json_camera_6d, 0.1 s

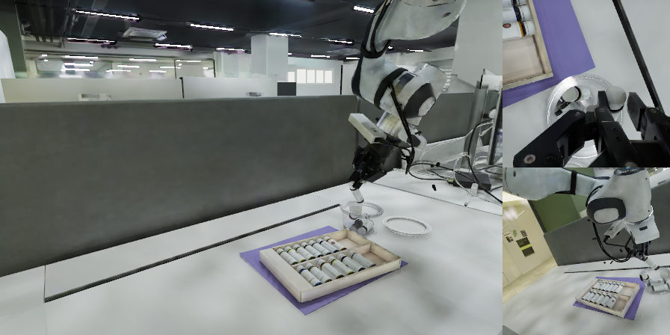R 305 42 854, -39 79 46, -11 -54 83, 21. Camera 404, -2 -97 -23
{"arm": {"position": [0.305, 0.042, 0.854], "rotation": [-0.913, -0.275, -0.303, -0.113, -0.543, 0.832], "gripper": 0.021}}

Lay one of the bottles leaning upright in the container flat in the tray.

{"arm": {"position": [0.310, 0.020, 0.781], "rotation": [-0.949, -0.315, -0.021, 0.087, -0.327, 0.941], "gripper": 0.000}}
